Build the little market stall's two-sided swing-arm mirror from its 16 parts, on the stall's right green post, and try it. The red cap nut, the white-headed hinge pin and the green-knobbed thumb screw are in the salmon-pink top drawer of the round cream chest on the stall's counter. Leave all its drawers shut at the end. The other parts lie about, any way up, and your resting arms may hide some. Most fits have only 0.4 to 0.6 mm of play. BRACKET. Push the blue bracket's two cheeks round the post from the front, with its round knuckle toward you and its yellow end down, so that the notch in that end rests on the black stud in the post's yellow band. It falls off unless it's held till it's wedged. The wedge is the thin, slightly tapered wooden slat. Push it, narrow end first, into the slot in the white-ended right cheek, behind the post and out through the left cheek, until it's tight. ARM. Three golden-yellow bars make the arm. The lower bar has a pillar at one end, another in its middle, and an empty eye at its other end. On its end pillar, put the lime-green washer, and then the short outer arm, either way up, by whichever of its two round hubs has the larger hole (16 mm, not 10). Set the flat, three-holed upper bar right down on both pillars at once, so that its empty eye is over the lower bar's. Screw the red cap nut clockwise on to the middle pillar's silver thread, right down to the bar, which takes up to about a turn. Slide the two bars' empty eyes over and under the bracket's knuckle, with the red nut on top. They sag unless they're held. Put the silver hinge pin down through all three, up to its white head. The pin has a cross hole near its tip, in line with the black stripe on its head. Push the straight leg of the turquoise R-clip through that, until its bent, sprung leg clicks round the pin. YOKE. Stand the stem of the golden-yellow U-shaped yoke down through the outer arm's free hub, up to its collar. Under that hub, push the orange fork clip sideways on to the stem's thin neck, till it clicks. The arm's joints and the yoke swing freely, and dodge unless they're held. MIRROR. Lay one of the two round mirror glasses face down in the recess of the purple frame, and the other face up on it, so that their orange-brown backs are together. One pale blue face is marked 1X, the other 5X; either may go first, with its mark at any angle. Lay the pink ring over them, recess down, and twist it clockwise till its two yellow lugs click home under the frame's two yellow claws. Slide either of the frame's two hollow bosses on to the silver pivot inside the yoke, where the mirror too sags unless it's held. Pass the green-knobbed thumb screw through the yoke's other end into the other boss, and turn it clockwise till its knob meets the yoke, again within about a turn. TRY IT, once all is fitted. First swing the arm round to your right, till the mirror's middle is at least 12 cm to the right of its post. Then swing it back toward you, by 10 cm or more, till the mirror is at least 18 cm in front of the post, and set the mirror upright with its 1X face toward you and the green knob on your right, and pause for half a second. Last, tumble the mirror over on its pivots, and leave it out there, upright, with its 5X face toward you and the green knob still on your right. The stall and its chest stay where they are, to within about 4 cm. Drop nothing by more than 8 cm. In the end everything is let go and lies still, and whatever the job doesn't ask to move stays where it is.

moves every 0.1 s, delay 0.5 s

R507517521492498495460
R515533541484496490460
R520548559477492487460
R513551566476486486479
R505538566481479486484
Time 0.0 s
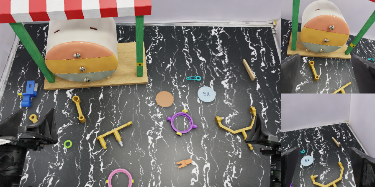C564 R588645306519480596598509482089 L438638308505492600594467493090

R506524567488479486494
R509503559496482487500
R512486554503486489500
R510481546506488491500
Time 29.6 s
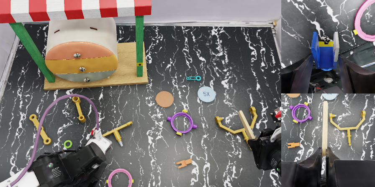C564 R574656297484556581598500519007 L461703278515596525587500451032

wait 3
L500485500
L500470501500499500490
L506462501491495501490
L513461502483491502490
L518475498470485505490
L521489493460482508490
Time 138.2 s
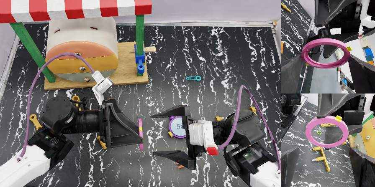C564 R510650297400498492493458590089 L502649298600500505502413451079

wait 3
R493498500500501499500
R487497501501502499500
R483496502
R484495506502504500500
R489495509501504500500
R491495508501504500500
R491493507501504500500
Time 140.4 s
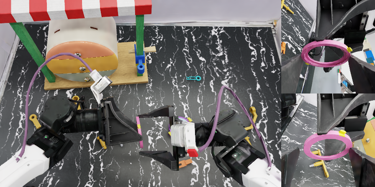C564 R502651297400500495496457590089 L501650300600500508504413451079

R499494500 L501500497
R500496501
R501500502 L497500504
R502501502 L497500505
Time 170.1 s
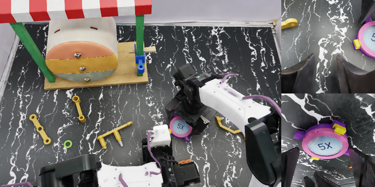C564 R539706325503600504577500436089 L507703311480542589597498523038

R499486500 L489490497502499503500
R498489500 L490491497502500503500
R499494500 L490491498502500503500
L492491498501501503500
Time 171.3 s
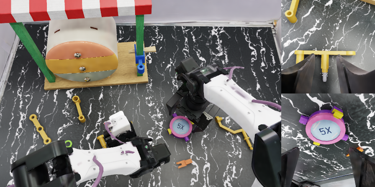C564 R539698324503600503578500437089 L482697316457539582588497547038

R500502501 L502501501
L502501501
L502501501
L502501501
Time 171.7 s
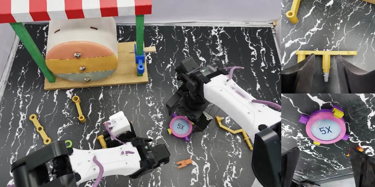C564 R539698324502600503578500437089 L481697316457539582588499547038

L502501501
hold
hold
hold
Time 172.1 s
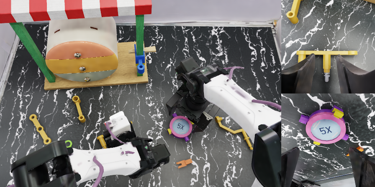C564 R539698324502600503578500437089 L481697316457539582588499547038

hold
hold
L500506499
L499511499
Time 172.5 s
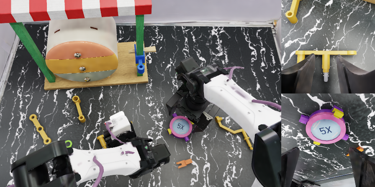C564 R539698324502600503578500437089 L482697316458539582588498547038

L499516498500501500500
L499521497
L499522497
L501519498
L500517498
L499516498
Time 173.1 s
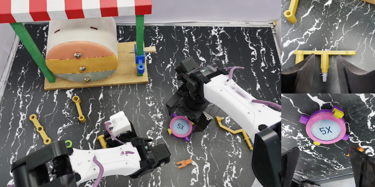C564 R539698324502600503578500437089 L482698316458539582588497547038

L499516498
L499516498
L499513498
L499513498
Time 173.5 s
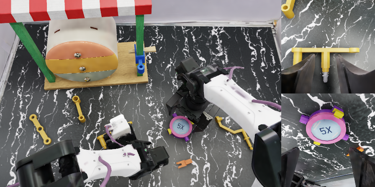C564 R539698324502600503578500437089 L482703316458539582589497546038

L499513498
L498512498
L498510497
L498507497
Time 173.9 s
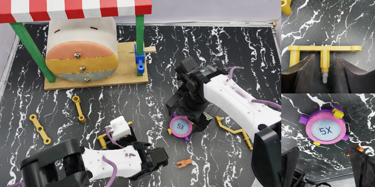C564 R539699324503600503578500437089 L482706316459539582589496546038

L498506498
L498506498
L498506498
L497505498
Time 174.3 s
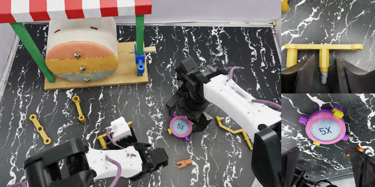C564 R539699324503600503578500437089 L482708316459539582589496546038

L498503498
L499501499
L499501499
hold
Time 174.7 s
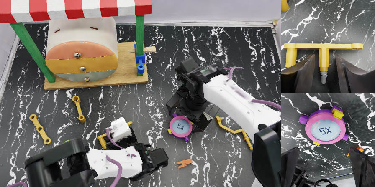C564 R539699324503600503578500437089 L482709316459539582589496546038

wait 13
L499501499500500500462
L499501499500500500463
L501501500500500500476
L502501500500500499486
L502501500500500499486
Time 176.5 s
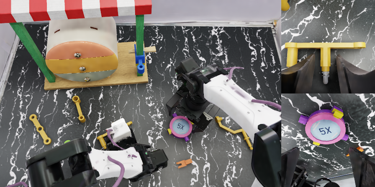C564 R539699324503600503578500437089 L482709316459538583589498546038

L502501500500500499486
hold
hold
hold
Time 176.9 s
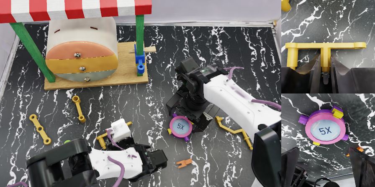C564 R539699324503600503578500437089 L481709315458538583589499545016

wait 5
L500487500499499500490
L498473501
L499466501490495498490
L501459501481491496490
L505462503472486491490
L502470504464483490490
L496481499457483488490
L495488494453485486490
L497494489452488482490
L500496487452490478490
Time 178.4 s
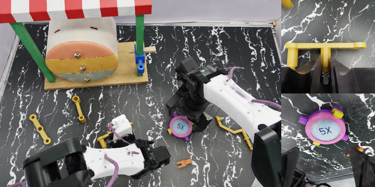C564 R539699324503600503578500437089 L484704315456552573586502551016

L504494486456492472490
L508491488459493467490
L510489489466494466490
L513487491472495465490
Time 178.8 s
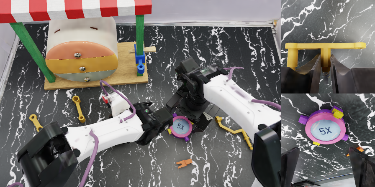C564 R539699324503600503578500437089 L485702319456581538576512564016

L514486494479496467490
L514486496484497469490
L512489497488497473490
L509491497490497475490
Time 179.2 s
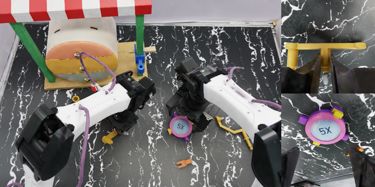C564 R539699324503600503578500437089 L485704317477597496572519566016

L508490499491497476490
L508490501492496476490
L507492502494496477490
L507497502494496479490
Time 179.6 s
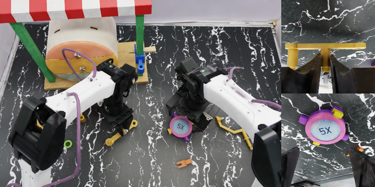C564 R539699324503600503577500437089 L487703316504597476573513567016

L506501501496497484490
L505504503498498488490
L504504504500499491490
L503503504501499493490
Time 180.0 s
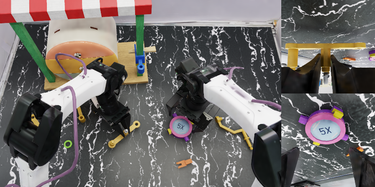C564 R539699324503600503577500437089 L488703316523592468572506569016

L501502505501499494490
L500500504501498495490
L500499504500498496490
L500499504500498496490
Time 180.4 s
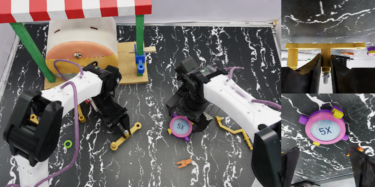C564 R539699324503600503577500437089 L489706315532588464572502570016

L499500504500498497490
L499502504500498497490
L498502504501498498490
L498502504
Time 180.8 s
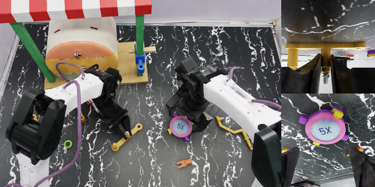C564 R539699324503600503577500437089 L490709315533587465572501569016

L498502505
L497502505
L497502505
L497501505
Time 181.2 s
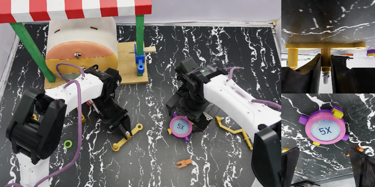C564 R539699324503600503577500437089 L490709315535586464572500570016

L498501504
L498501503
L498501503
L499501502501500500528
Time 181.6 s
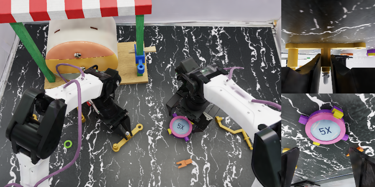C564 R539699324503600503577500437089 L490709315536586463571500570016

L500500500500500500528
L500500501500500500526
L499497499
L499490499
L499484498
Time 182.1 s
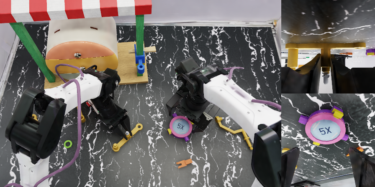C564 R539699324503600503577500437089 L490709315537586464571500571018

L499480498
L499476498
L499472498
L500469500
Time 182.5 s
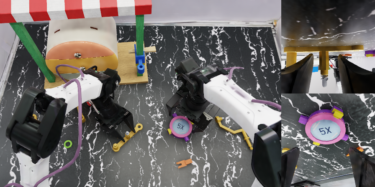C564 R539699324503600503577500437089 L491710315537586465571498571043

L501466502
L502463503
L502462502
L502461502
L501466501
L501471501
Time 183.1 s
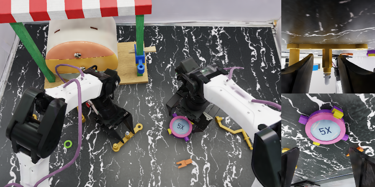C564 R539699324503600503577500437089 L490709314536585462571502571043

L501474500
L501476501
L501476502
L502476502
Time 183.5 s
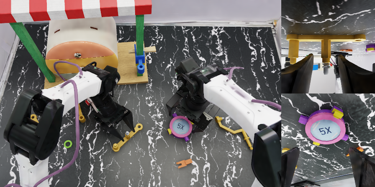C564 R539699324503600503577500437089 L490704315536585463571501571043

L502478502
L501485500
L499495498
L499502498
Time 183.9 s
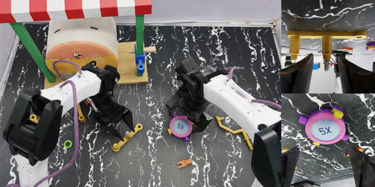C564 R539699324503600503577500437089 L490703314536585462571502571043

L500504499
L500504500
L500504500
L500504500
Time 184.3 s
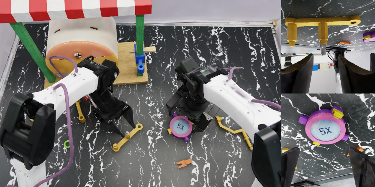C564 R539699324503600503577500437089 L491697315537586465571498571043

L501504500
L501504500
L500504500
L500504500
L500504500
L500503500
L500503500
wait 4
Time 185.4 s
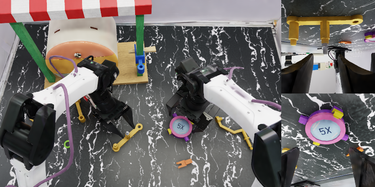C564 R539699324503600503577500437089 L490697315537586464571499571043

hold
L491493498502501503507
L482485497505502505507
L472480495509503508505
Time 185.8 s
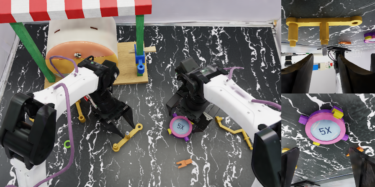C564 R539699324503600503577500437089 L490698315537586464571499571043

L463474493512504510500
L452480491516506513500
L444491490518507515500
L434503489521509519500
L429510492524510521500
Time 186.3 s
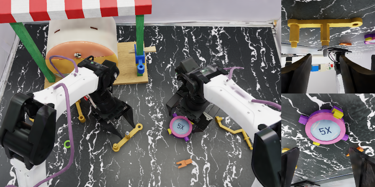C564 R539699324503600503577500437089 L489697315534588466571499570050

L425511497529512522500
L422511501532513523500
L420512504533514525500
L419512506534514526500
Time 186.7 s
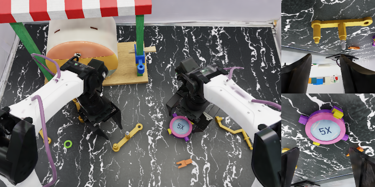C564 R539699324503600503577500437089 L475694311522595477575498566050

L441507511526511520500
L464501515518508514500
L484495520512506508500
L491497516508504506500
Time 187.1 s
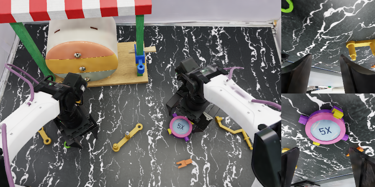C564 R539699324503600503577500437089 L453698306504600499581497558050

L493497511506502504500
L493497509505501504500
L495497507504500503500
L496498504502499502500
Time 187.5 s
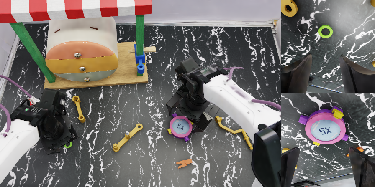C564 R539699324503600503577500437089 L441701306492598518586498551050

L498498502
L499498501
L500498501
hold
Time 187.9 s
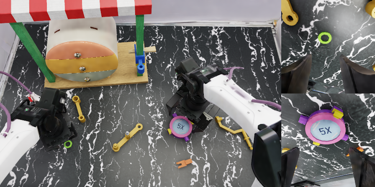C564 R539699324503600503577500437089 L440700308489597521587499549050

L501498501
L501498501
hold
hold
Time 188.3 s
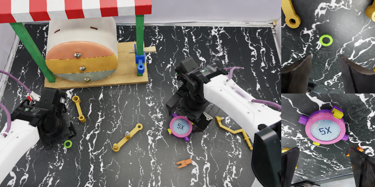C564 R539699324503600503577500437089 L439700308488597522587500549050

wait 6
L500508501
L499517501
L499522501500500499500
L499527500
L499528497
L500526498
L500523497
L500522497499503499500
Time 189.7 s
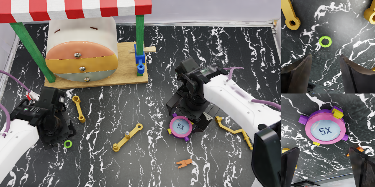C564 R539699324503600503577500437089 L439701310488596524586498550050

L500519496498503499500
L501520495498503499500
L501520495497503500500
L501520493497503500500
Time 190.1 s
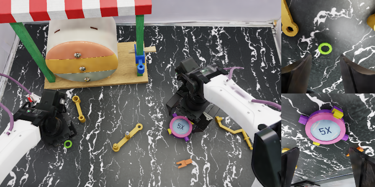C564 R539699324503600503577500437089 L438705311488596524586498551050

L501517493496503500500
L501514493497503500500
L501513492497503500500
L500512492497503500500
